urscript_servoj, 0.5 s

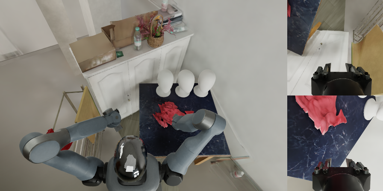R joints -91 -63 23 125 116 -38 33, 377 -491 203, 24 -64 -73, 58 -51 63, 44. L joints 69 66 -64 -131 -28 14 51, 414 163 362, 56 16 -81, -48 86 -16, 44. Camera -109 -36 1384, 55 -3 -83, -2 -100 2
servoj([-1.5840, -1.1077, 0.3978, 2.1846, 2.0164, -0.6628, 0.5812]) # right
rq_move(145) # right
servoj([1.1959, 1.1448, -1.1212, -2.2800, -0.4903, 0.2454, 0.8830]) # left
rq_move(145) # left

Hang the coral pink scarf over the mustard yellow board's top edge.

servoj([-1.5953, -1.2539, 0.3176, 2.1929, 2.0344, -0.5375, 0.5106]) # right
rq_move(144) # right
servoj([1.5341, 1.1650, -1.2665, -2.1771, -0.5494, 0.3598, 0.6448]) # left
rq_move(143) # left
